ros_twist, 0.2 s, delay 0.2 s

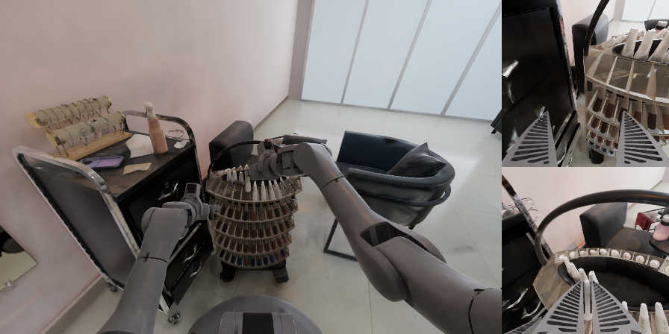R 592 37 809, 67 38 -63, 36 -92 -17, 11. L 516 231 690, 77 2 -64, 1 -100 -1, 119. Base. Camera -115 23 1314, 83 1 -55, 1 -100 1

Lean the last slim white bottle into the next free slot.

right_twist: {linear: {x: -0.008, y: -0.003, z: -0.102}, angular: {x: -0.05, y: 0.57, z: -0.33}}
right_gripper: {position: 0.005}
left_twist: {linear: {x: 0.000, y: 0.000, z: 0.000}, angular: {x: 0.00, y: 0.00, z: 0.00}}
left_gripper: {position: 0.119}
cmd_vel: {linear: {x: 0.000, y: 0.000}, angular: {z: 0.00}}
